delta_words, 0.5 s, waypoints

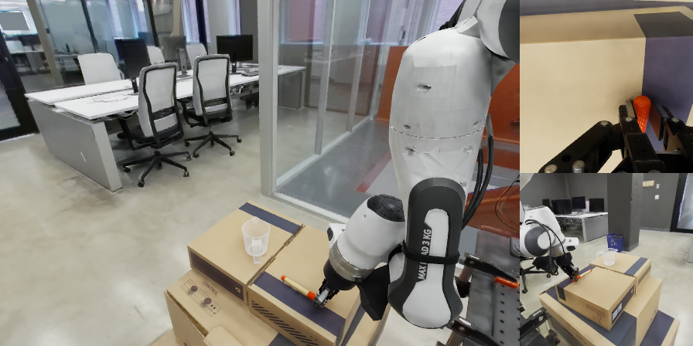R 141 598 457, -23 95 20, -65 0 -76, 17. Camera 613, -1 47 88, 100 2 0

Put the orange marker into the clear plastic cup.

R left 1 up 20 away 1 cw 1 close 17
